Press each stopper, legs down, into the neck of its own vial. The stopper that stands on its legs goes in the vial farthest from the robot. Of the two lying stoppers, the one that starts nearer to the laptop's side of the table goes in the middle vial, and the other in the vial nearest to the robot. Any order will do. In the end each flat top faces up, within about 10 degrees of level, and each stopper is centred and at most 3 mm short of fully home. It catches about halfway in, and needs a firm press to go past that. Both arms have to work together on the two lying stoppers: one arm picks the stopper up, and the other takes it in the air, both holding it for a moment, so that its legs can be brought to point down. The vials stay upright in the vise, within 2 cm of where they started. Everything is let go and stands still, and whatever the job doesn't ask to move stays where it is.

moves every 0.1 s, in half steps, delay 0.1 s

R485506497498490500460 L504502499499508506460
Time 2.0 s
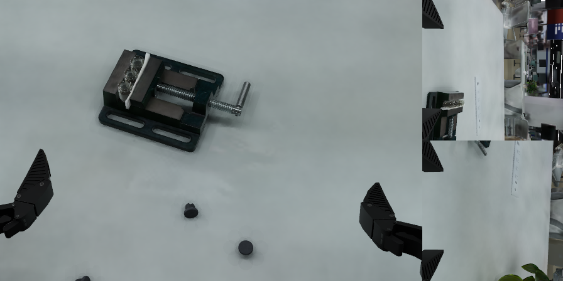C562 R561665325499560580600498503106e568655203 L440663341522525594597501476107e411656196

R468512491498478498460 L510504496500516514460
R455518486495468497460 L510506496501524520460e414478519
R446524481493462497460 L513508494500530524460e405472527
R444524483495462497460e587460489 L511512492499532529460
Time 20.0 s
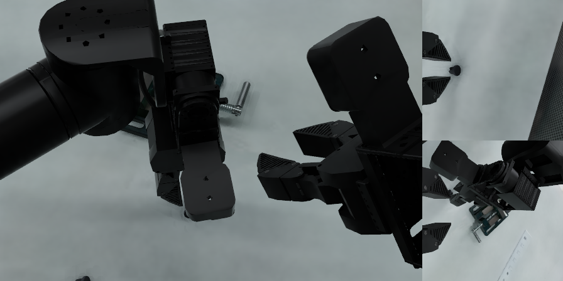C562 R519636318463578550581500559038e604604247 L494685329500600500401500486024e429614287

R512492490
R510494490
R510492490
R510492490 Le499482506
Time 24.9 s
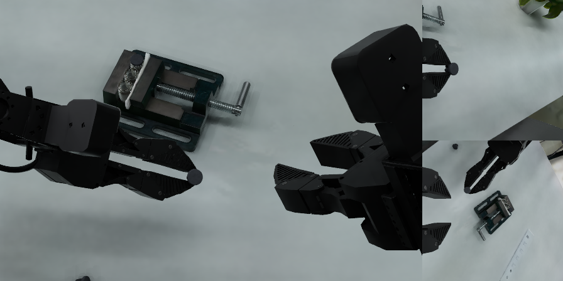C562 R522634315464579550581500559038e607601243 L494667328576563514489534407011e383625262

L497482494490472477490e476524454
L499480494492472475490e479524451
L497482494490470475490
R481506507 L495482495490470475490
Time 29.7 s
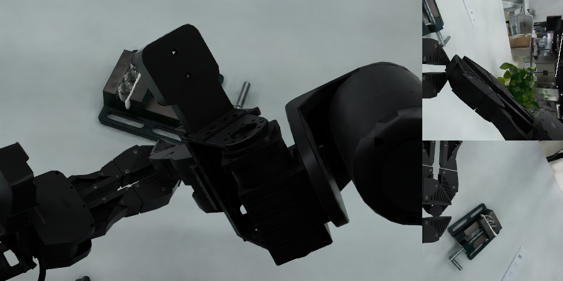C562 R491649328466579552581496559018e582612263 L493656327578528556558501419011e376636235

R500500500500500500483
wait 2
L500500500500500500519
L500500500500500500519
L500500500500500500517
L500500500500500500508
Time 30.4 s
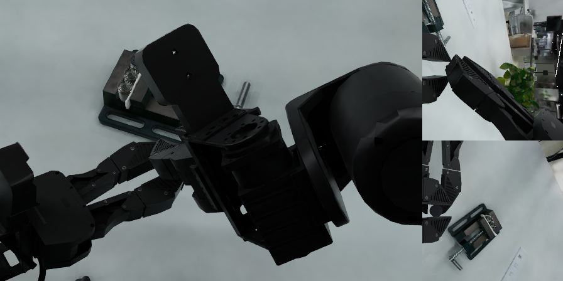C562 R491649328466579552581496559018e582612263 L493656327578528556558501419027e376636235

hold
hold
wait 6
R499490504 L477496484
R495480509 L453494466
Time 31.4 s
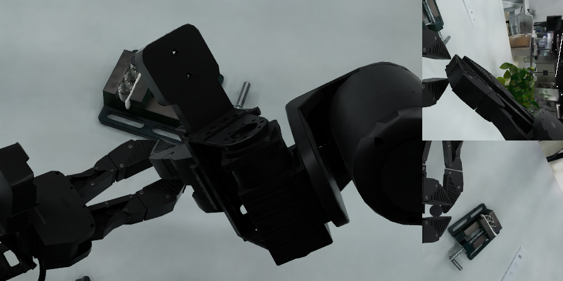C562 R491649329466579551581497559018e581612264 L491655326578527556558500419029e374634234

R495480509 L463498474
R486504527 L463504476495504509494
R476528547500498500490 L450502470495510515494
R476532547 L446502473497512519495
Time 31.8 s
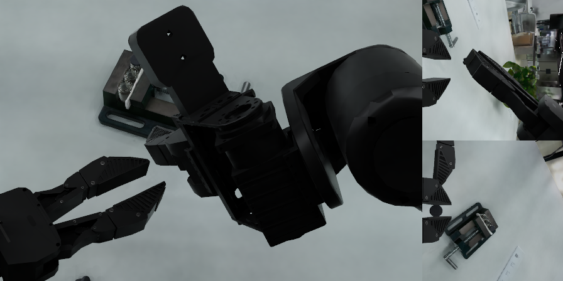C562 R488649334465578552581497559018e578611266 L482655320578533553555501417026e366624232

R476532547498498500490 L458504479496512521500
R473534552 L463506484494514523500
R476532547498498500490 L470504491496514521500
R474530547 L470502493498514521500
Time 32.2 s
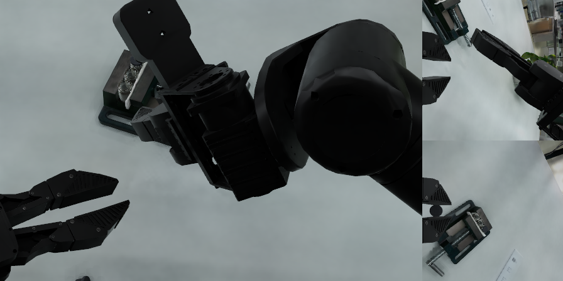C562 R483656344464579550580498561018e571611269 L474657316577546544547505412024e360611233

R473532555500498502490 L468504491496516523500
R474530547 L471502495496514521500
R478530547 L471502495496512521500
R474530549498498500490 L468504493496512523500
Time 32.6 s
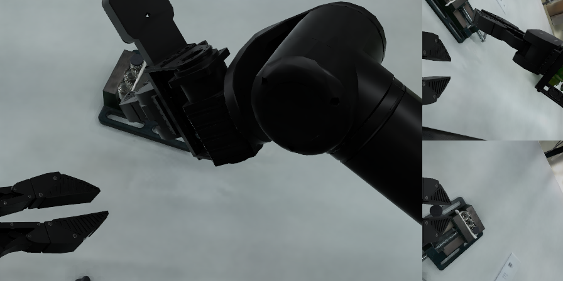C562 R479662354463578550579499561018e564610272 L469658313573560533536508407024e359605236

R476528547 L471502495498512521500
R487516531 L485498497498508513500
R488512522 L492498499499504506500
R488512524 L493500497499504504500
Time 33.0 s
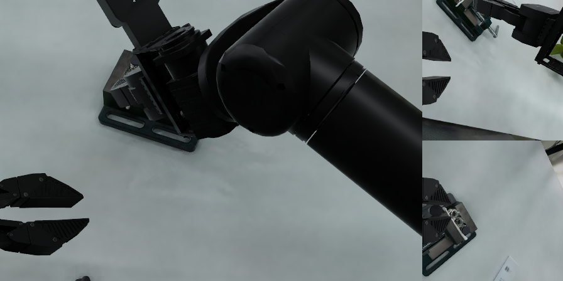C562 R475667361462579548579500562018e557608274 L465659312569567528529509405024e359604237

R488512522 L491502497499504506500
R489510520500498500490 L492502501
R491508516 L496500501501502504500
R495506515 L496502499
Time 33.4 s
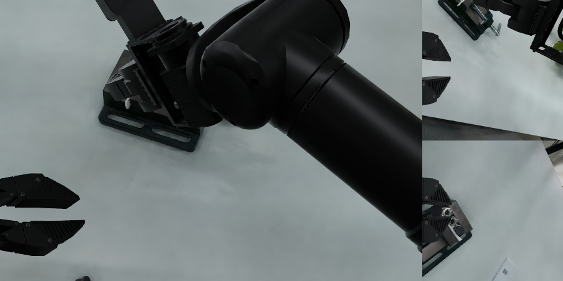C562 R473670365462579548578500562018e553606275 L463659312567570526527510404024e359604238

R492506514 L496500499
R492506514 L496502499498502502500
R492504512 L496502499e502508502
R495502509e493484505
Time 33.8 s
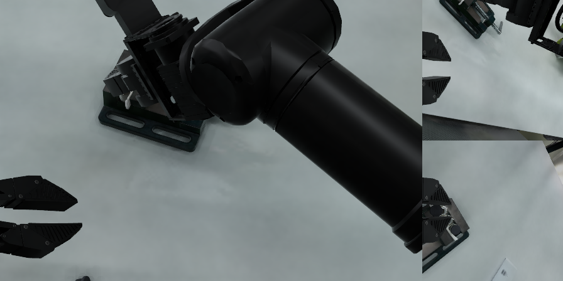C562 R472671367462579548578500562018e551605276 L463659311567570525526510404024e359604238

R497500505e499486504
R503498504
R503498504
hold
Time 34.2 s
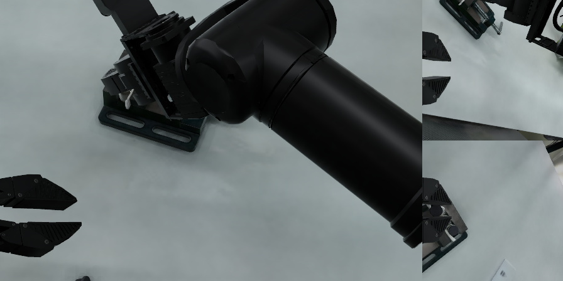C562 R472671368462579548578500563018e550604276 L463659312566570525526510404024e359604238

hold
hold
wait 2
R496500503
R493502505
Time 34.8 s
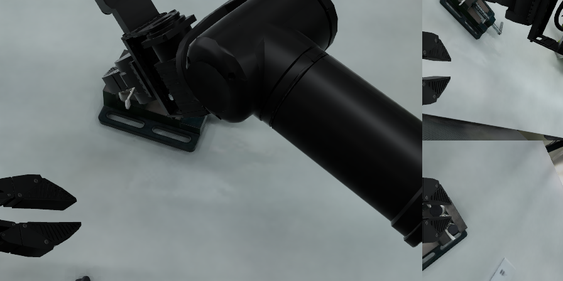C562 R472671368462579548578500562018e549604276 L463659312566571525526510404024e359604238

R489504506
R489506508
R493510505
R497512505
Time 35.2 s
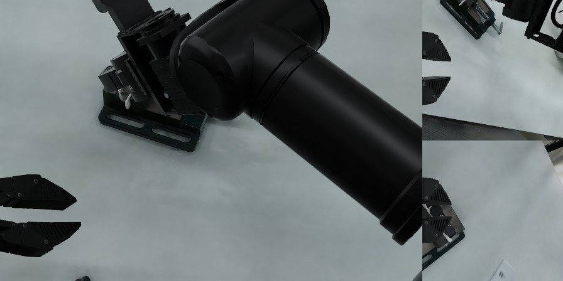C562 R470672369462579548578500562018e547603277 L463659312566571525526510404024e359604238

R498516502
R498520498
R497518496
R498518498
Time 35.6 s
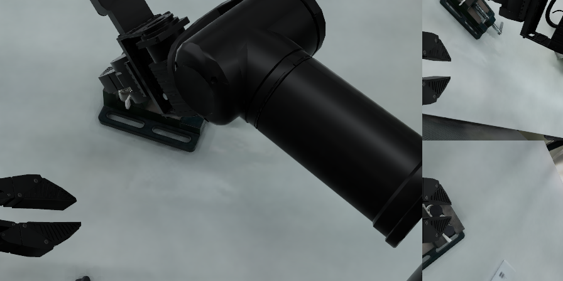C562 R470675370462579548578500562018e546604276 L463659312566571525526510404024e359604238

R498518500
R500520498
R502514498
R502508498e502494502
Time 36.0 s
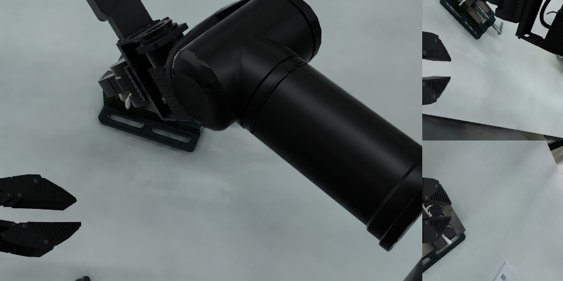C562 R469677370461579548578500563018e545605276 L463659312566571525526510404024e359604238

R502506498e502492502
hold
hold
hold
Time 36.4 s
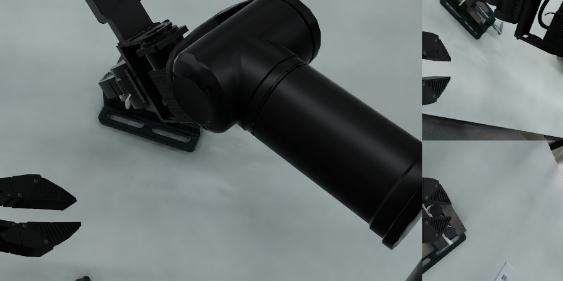C562 R469677370461579548578500563018e545604276 L463659312566571525526510404024e359604238

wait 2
R502502500500498500514
R500502500500498500509
R500502500500500500507
hold
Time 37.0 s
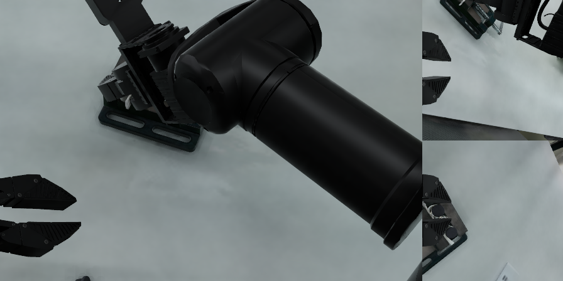C562 R470678370462579548578500563026e545604276 L463659312566571525526510404024e359604238

R496496501
R496498501
hold
R498490500
R500482500
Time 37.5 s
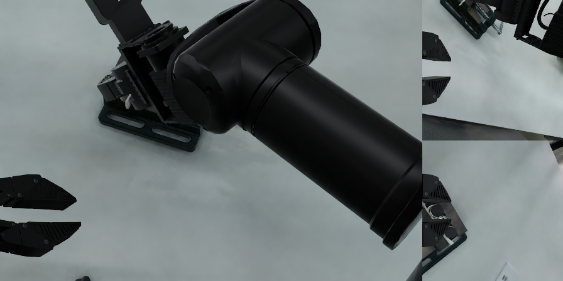C562 R469678370461579548578500563026e545604277 L463659312566571525526510404024e359604238

R503476504
R503474508
R503482508500500500482
R503492506500500500482
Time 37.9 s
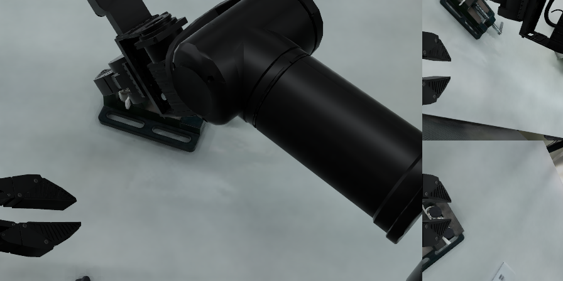C562 R469674370461579548578500563022e546602277 L463659312566571525526510404024e359604238

R502498502500500500486
hold
hold
hold
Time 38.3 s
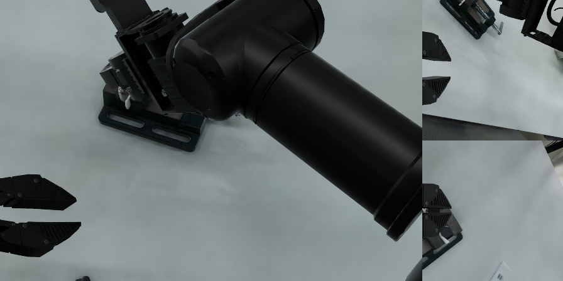C562 R469673370461579548577500563005e546602277 L463659312566571525526510404024e359604238

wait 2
R502508502
R500518500
R500524498
R497524492
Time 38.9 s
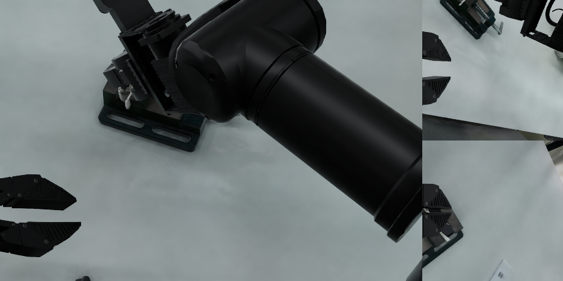C562 R470676371461579548578500563005e546603277 L463659312566571525526510404024e359604238

R497518494
R501520492498500498500
R500520490
R502520487495500497500
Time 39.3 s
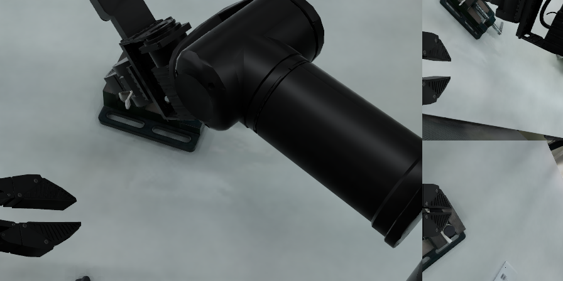C562 R470677371461579548578500563005e545604277 L463659312566571525526510404024e359604238

R504522487
R504522487
R504522487
R504522487
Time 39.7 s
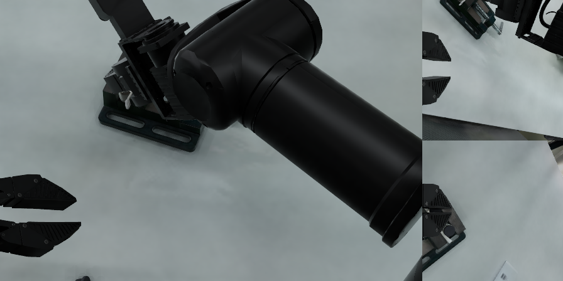C562 R470677371462579548578500563005e545603277 L463659312566571525526510404024e360606239

R504522487
R504522487
R504522487
R504522487
R504522487
R499510492498498498500 L497512494498504513500
R496498499500498500500 L496524490496506521500
R499478496 L503528485493508528500
R501456492 L499536482492510534500
R514446477502502502533 L503530483493510530500
